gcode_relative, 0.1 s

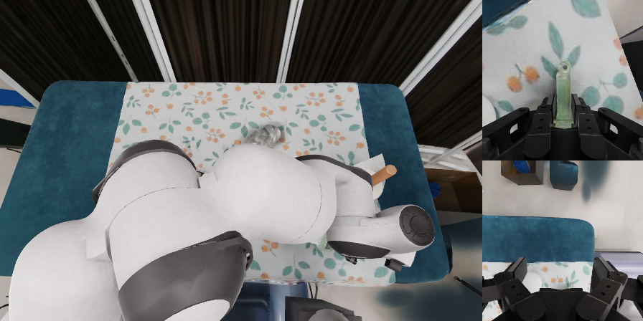R 299 -575 319, -1 0 -100, -100 -9 1, 84. L 251 -306 40, 1 -1 -100, -91 41 -2, 20. Camera 150 -3 831, 39 3 -92, 8 -100 0

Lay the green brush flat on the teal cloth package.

T1 G91 G1 X0.0 Y0.0 Z0.0 A0.0 B0.0 C0.0 S84.1
T2 G91 G1 X0.1 Y-0.2 Z7.8 A0.0 B0.0 C0.0 S0.0
